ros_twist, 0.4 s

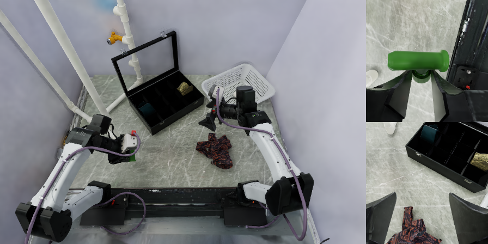R 300 -127 255, 37 84 -39, 92 -39 4, 87. L 149 199 162, 8 -60 -80, -99 -17 3, 32. Camera -156 -20 969, 50 -2 -86, -1 -100 2

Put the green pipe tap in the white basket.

right_twist: {linear: {x: -0.104, y: 0.073, z: 0.026}, angular: {x: 0.21, y: -0.23, z: 0.51}}
right_gripper: {position: 0.088}
left_twist: {linear: {x: 0.017, y: -0.126, z: 0.044}, angular: {x: -0.49, y: -0.10, z: -0.22}}
left_gripper: {position: 0.000}
